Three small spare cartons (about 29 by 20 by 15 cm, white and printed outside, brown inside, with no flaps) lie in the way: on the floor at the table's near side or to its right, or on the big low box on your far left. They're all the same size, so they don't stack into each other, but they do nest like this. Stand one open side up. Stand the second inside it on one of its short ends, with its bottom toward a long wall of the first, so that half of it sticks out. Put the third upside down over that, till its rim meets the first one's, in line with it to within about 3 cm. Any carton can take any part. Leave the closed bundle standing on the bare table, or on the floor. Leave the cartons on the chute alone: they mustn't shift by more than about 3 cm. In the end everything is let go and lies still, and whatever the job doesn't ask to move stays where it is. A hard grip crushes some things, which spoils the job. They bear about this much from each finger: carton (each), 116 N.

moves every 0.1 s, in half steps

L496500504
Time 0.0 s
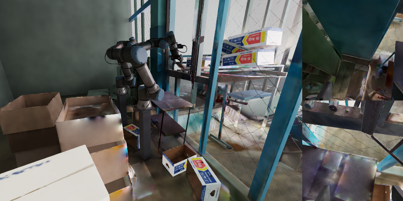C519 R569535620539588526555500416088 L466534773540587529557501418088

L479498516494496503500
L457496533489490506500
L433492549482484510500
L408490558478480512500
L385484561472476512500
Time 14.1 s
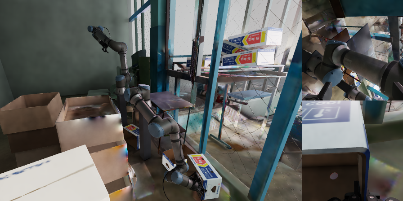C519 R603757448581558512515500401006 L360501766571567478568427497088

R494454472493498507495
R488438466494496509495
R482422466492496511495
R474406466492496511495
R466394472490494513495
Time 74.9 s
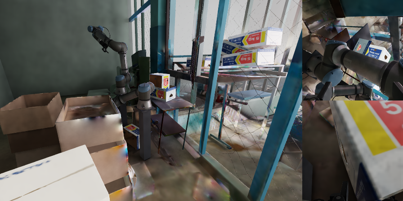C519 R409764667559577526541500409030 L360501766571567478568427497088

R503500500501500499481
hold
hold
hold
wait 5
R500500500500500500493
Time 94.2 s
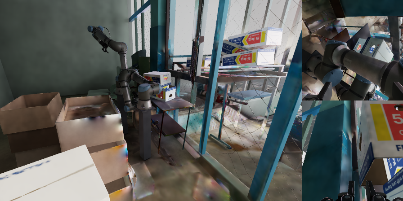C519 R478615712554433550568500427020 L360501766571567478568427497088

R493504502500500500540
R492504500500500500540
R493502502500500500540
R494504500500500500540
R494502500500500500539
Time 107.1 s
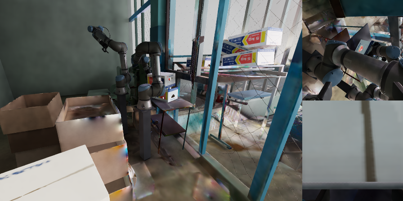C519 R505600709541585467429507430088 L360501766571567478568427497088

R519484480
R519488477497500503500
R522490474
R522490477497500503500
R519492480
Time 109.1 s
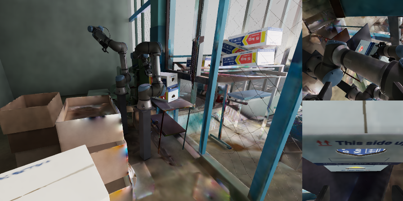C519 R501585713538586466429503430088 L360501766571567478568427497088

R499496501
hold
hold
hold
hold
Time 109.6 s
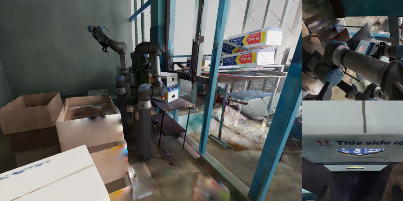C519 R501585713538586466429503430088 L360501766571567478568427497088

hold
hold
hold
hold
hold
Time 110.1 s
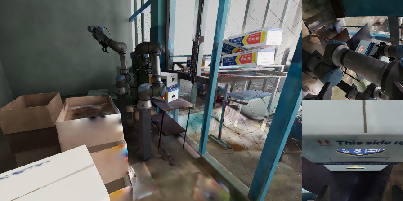C519 R501585713538586466429503430088 L360501766571567478568427497088

hold
hold
hold
hold
hold
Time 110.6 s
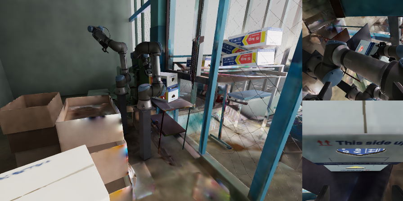C519 R501585713538586466429503430088 L360501766571567478568427497088

done
